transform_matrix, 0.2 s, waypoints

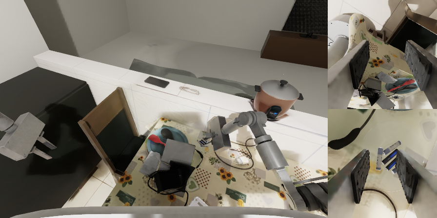R 600 -237 84, 28 30 -91, 96 -1 29, 29. L 434 515 245, 4 -29 -96, 99 12 0, 42. Base. Camera 60 2 850, 73 1 -68, 0 -100 -1
right matrix: -0.083 0.957 0.277 0.600 0.953 -0.006 0.304 -0.237 0.292 0.289 -0.912 0.084; gripper: 0.029
left matrix: -0.119 0.992 0.038 0.434 0.950 0.125 -0.285 0.515 -0.288 0.003 -0.958 0.245; gripper: 0.042
base: 0.000 0.000 0.000

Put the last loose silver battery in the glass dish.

right matrix: -0.085 0.957 0.279 0.587 0.952 -0.004 0.305 -0.253 0.293 0.291 -0.911 0.122; gripper: 0.045
left matrix: -0.118 0.992 0.041 0.434 0.950 0.125 -0.285 0.515 -0.288 0.005 -0.958 0.245
